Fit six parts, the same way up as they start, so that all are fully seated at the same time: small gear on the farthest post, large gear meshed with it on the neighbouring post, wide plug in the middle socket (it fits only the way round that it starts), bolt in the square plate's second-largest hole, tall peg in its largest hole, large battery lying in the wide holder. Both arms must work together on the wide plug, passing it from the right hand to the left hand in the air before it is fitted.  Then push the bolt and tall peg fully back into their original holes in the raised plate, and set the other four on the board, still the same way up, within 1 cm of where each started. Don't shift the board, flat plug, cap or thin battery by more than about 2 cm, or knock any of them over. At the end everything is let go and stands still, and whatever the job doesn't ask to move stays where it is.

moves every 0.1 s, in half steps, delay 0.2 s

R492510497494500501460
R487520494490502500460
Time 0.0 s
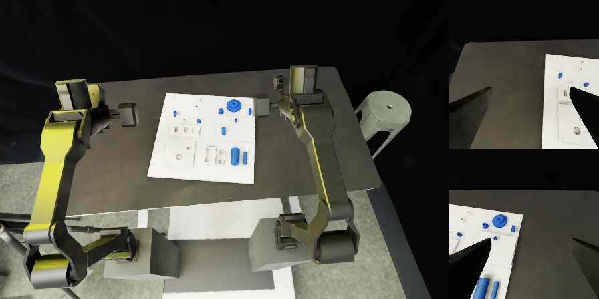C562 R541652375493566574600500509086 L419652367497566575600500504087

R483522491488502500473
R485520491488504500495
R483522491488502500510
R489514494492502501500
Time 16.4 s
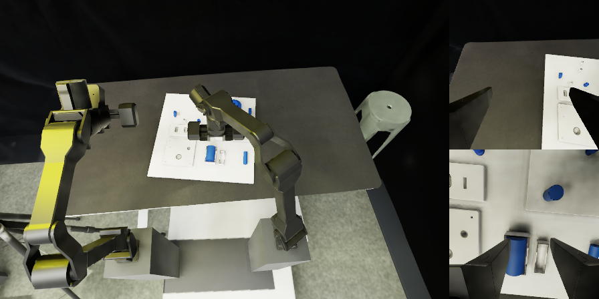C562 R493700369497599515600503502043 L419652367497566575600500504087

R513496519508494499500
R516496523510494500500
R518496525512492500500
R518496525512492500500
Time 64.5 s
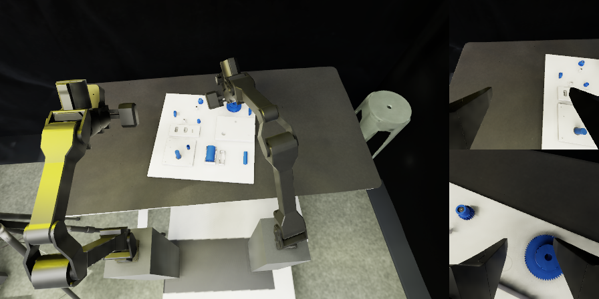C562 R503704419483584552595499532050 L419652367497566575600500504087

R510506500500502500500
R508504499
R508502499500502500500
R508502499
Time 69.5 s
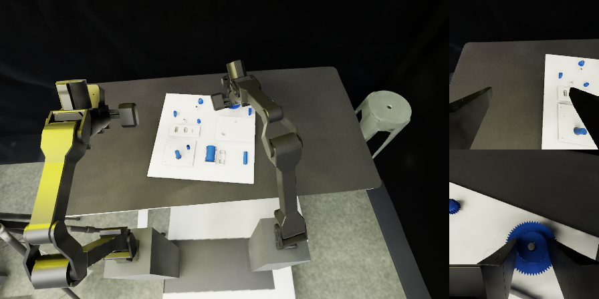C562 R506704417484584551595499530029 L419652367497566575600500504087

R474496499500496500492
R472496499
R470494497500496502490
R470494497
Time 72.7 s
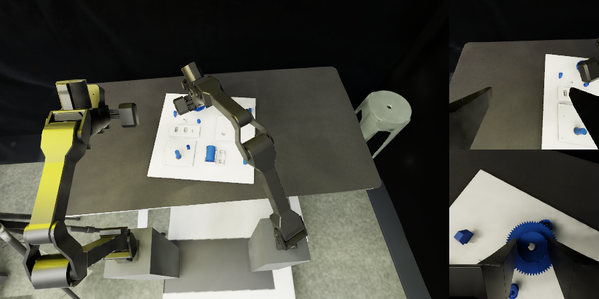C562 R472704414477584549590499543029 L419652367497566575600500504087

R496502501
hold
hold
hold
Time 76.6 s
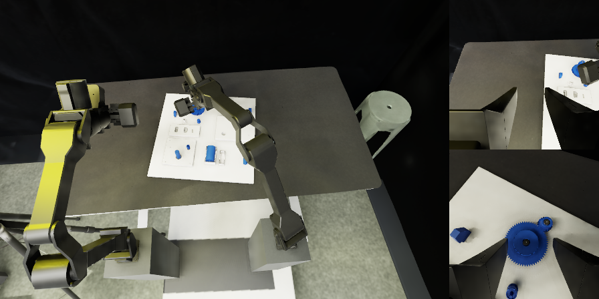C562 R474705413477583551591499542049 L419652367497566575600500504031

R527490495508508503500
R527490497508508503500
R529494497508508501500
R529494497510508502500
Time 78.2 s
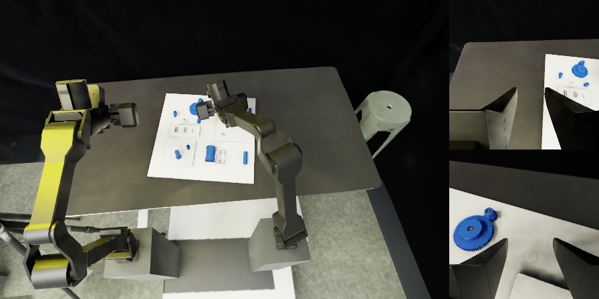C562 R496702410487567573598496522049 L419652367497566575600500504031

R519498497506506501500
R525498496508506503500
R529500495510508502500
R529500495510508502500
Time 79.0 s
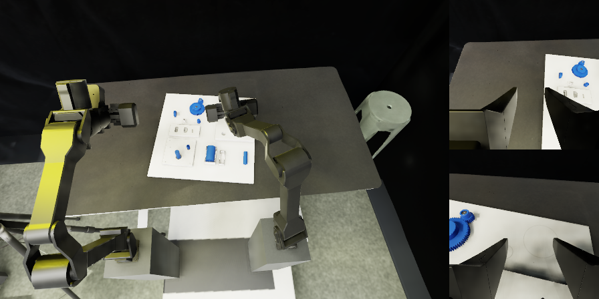C562 R507701409493559581599496511049 L419652367497566575600500504031

R525502494508506501500
R529502495510508502500
R529500495510510502500
R527500497508508501500
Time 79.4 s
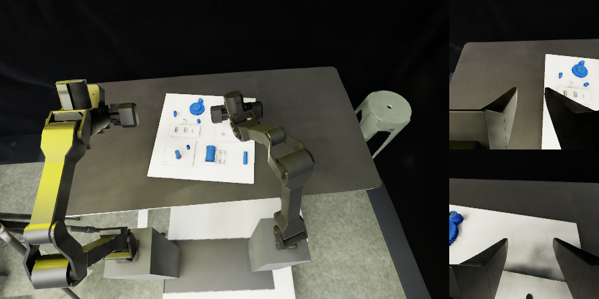C562 R512702408496554584600497507049 L419652367497566575600500504031

R525502496506506501500
R523500498506506503500
R519502497506506503500
R517504497506504501500
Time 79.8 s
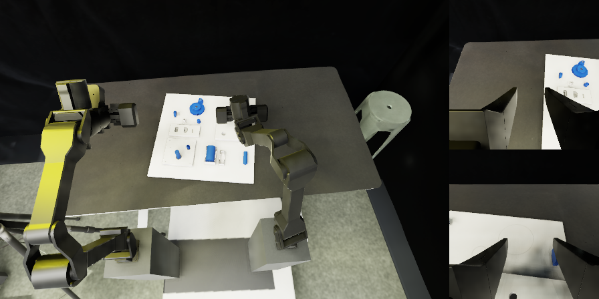C562 R516702407499551586600497502049 L419652367497566575600500504031

R517504497506504501500
R515506497
R513506498504504501500
R511506498
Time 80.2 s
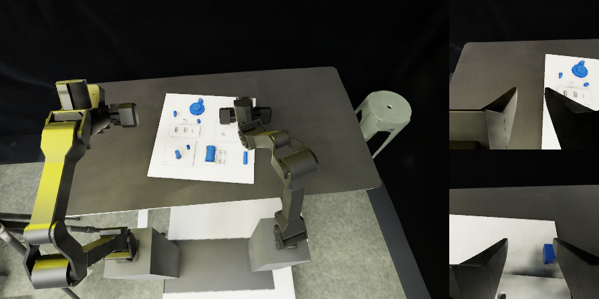C562 R519702407501547588600498499049 L419652367497566575600500504031

R511504498502504500500
R509504497502504500500
R506504499
R508504499504502501500
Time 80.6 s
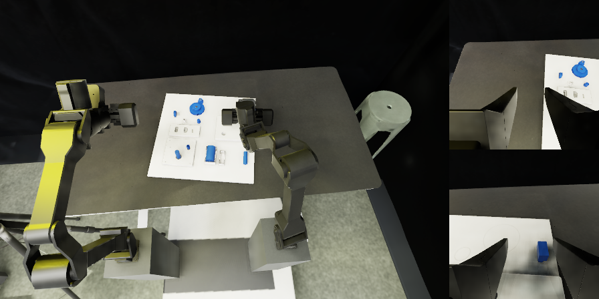C562 R522704406504545589600498497049 L419652367497566575600500504031

R511504498
R509504497502502500500
R509504497
R509504497502502500500
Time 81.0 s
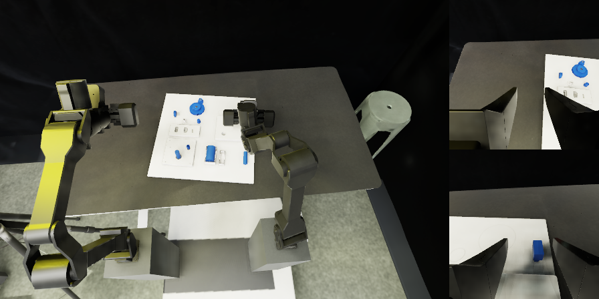C562 R523704406505544590600499495049 L419652367497566575600500504031

R509504497504504501500
R508504499
R508504499
R504502499
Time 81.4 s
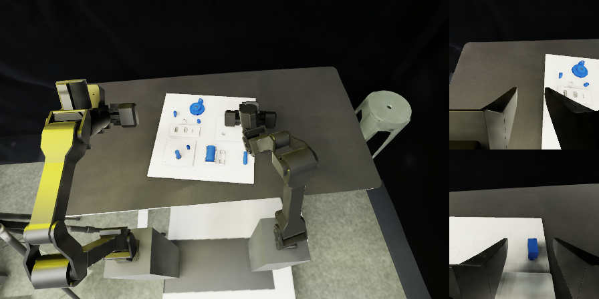C562 R525705406506542591600499494049 L419652367497566575600500504031

hold
hold
hold
hold
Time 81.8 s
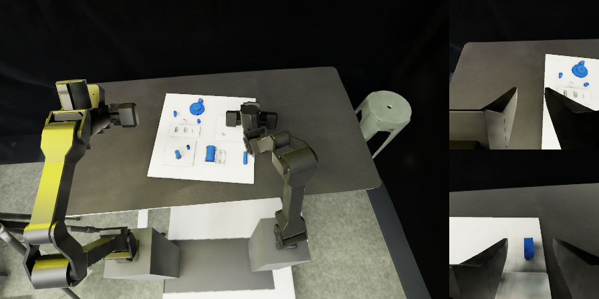C562 R526705406507542591600499493049 L419652367497566575600500504031

R500504500
R500508500502498500500
R500510500
R500510500500496500500
R500508502
R500510502
R500510502
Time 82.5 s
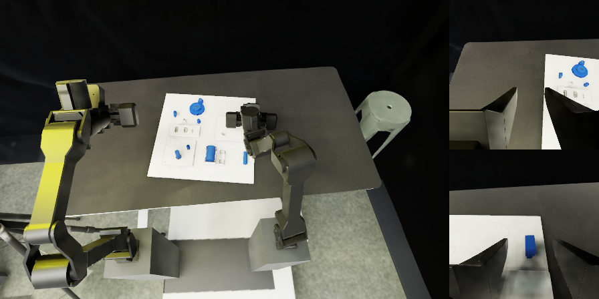C562 R526707406505541591600500495049 L419652367497566575600500504031

R500508500
R500508500
R500508500
R502510500
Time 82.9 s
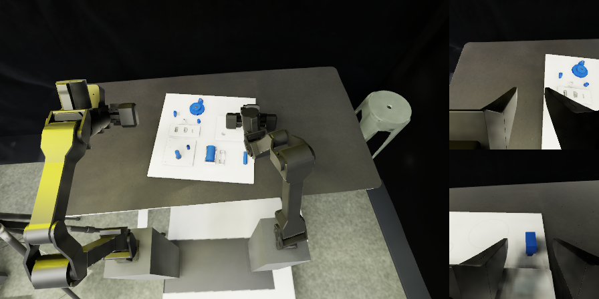C562 R525708406504541591600500495049 L419652367497566575600500504031

R502510500
R500506500
hold
hold
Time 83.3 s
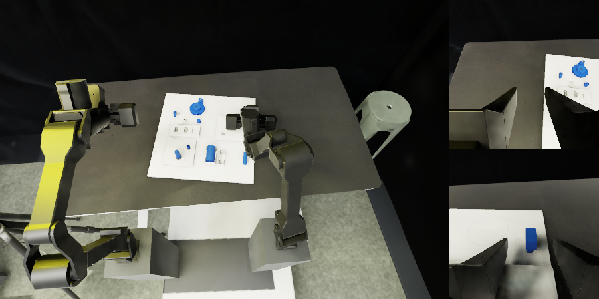C562 R525710406504541591600500495049 L419652367497566575600500504031

hold
R502500500500500500495
R500500500500500500495
R500502500500500500493
R500500500500500500493
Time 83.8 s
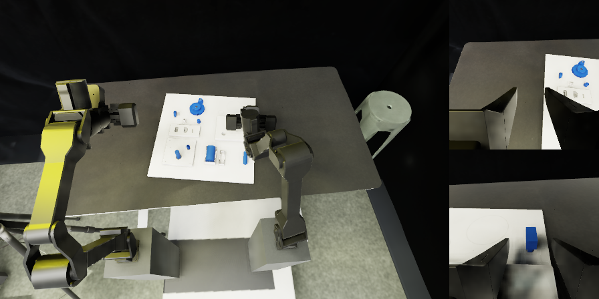C562 R525710406504541591600500495044 L419652367497566575600500504031

R500500500500500500493
R500500500500500500493
R500500500500500500493
R500500500500500500493
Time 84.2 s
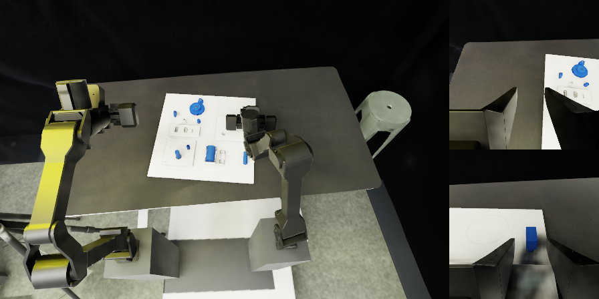C562 R525710406504541591600500495028 L419652367497566575600500504031

R500500500500500500493
R500500500500500500493
R500500500500500500495
R500500500500500500494
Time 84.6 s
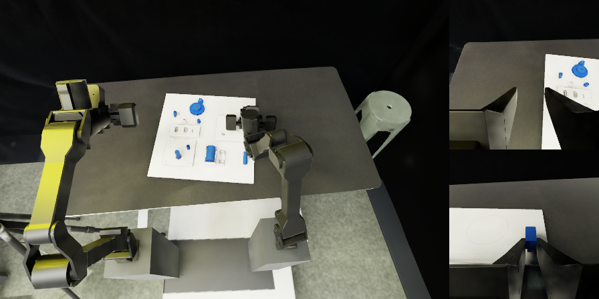C562 R525710406504541591600500495014 L419652367497566575600500504031

R500500500500500500495
R500500500500500500495
R500500500500500500495
R500500500500500500495
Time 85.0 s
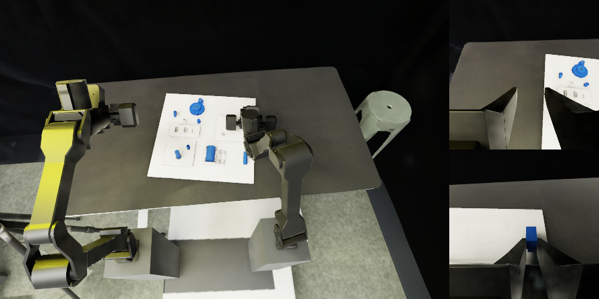C562 R525710406504541591600500495009 L419652367497566575600500504031

R500500500500500500506
hold
hold
hold
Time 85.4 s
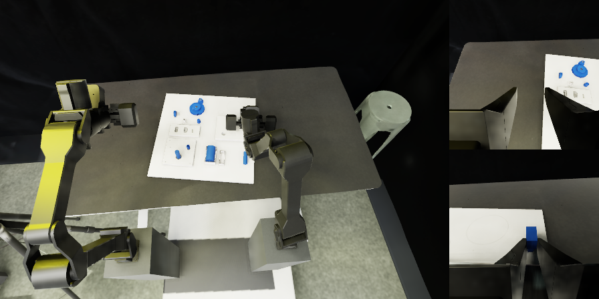C562 R525710406504541591600500495009 L419652367497566575600500504031

R500492500500500500490 L507508505494498499500
R500484500 L515518509491494496500
R500480500 L518524511489494496500
R500482498 L516522511489494496500
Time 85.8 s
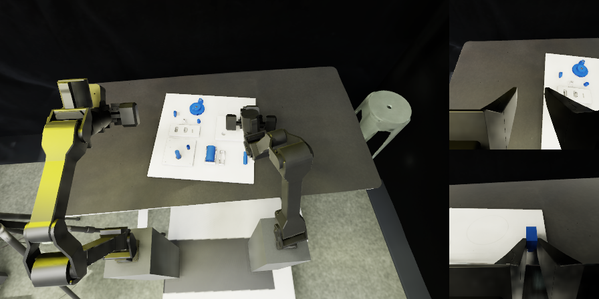C562 R525710406504541591600500495009 L420653368497568573600500505031

R500482500 L516520511488494498500
R491482496 L516520511488492498500
R481482493500496500492 L517520509489494496500
R477480490500494500492 L517520509487494496500
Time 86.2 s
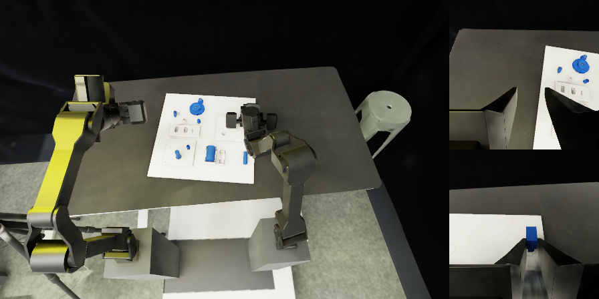C562 R525706406504541591600500495009 L423658370495574567600499509031

R477480490500494500492 L516520511487494496500
R480482488500494500492 L518520511488494498500
R485490491 L513514506492496499500
R483492493500496502492 L509510506494496499500
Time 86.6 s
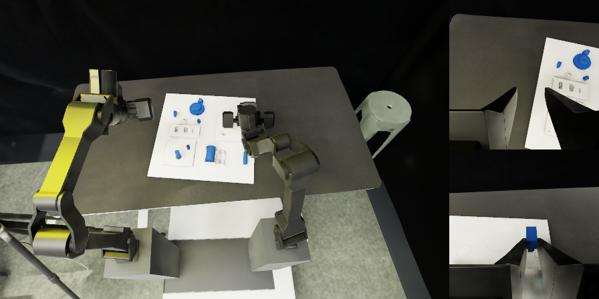C562 R521702404501541591600499499009 L427662372494580560599497514031

R477496490500496500492 L509512506494496497500
R472494487500494500492 L511514506492496497500
R474494487500494500492 L511512508492496499500
R476492488500494500492 L513512508492496499500
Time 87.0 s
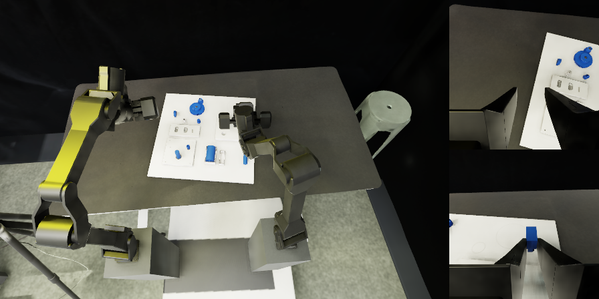C562 R516701401497541591600499503009 L429665373493583555599497517031

R474492487500494500492 L511514506492496499500
R472494487500494500492 L511514506492496497500
R475494490500494500492 L511512506492496497500
R477494490500494502492 L511510508492496499500
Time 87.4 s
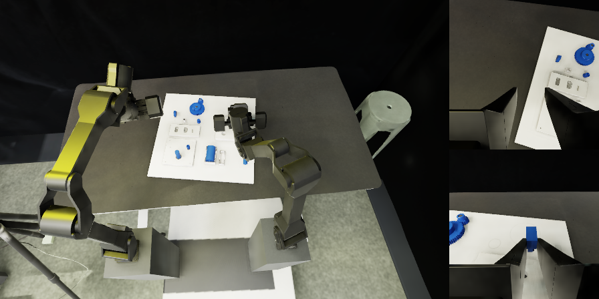C562 R512699399494541591600499507009 L431667374492586551598497520031

R475496490500494502492 L511512508492496499500
R474496487500494500492 L511514506492496499500
R472498487500494500492 L511514506492496497500
R472496487500494500492 L511514506492496497500
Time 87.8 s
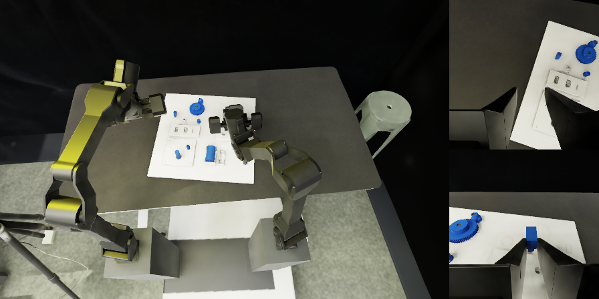C562 R507698397490541591599500511009 L433670376492588546597497523031

R474496487500494500492 L511512508492496499500
R474494487500494500492 L513512506492496499500
R473496489500494500492 L513512506492498499500
R475496490500494500492 L511512506492496497500
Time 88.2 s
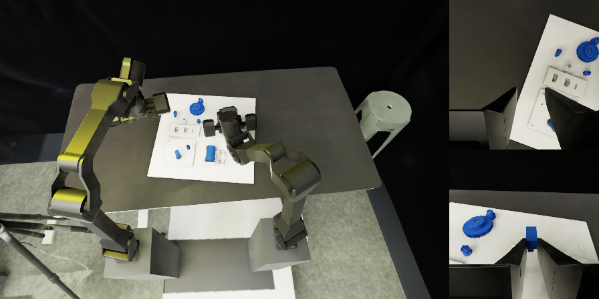C562 R501697394486542590599500515009 L435672377492591541597497525031

R474496487500494500492 L511514508492496497500
R472498487500494500492 L513514508492496497500
R472498489500494502492 L511514506492496499500
R472496489502494502492 L511512506492496499500
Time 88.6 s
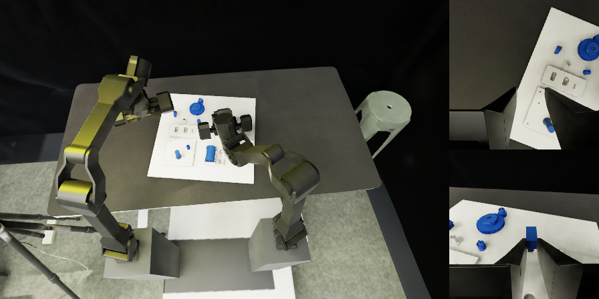C562 R496697392482542589598499520009 L438675378492593536596497528031

R474496487500494500492 L513514506492496497500
R474496487500494500492 L511512508492496497500
R473498489500494500492 L511512506492496499500
R473496489500494500492 L511512506492496499500
